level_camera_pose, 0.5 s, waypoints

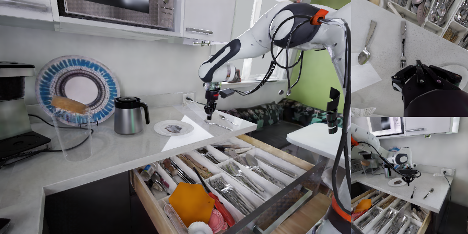R 214 322 946, 0 100 -1, -57 0 -82, 1. Camera 382, 1 32 95, 100 -4 0
R554581486500600499443500418001

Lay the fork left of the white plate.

R570583490500600500441500420040
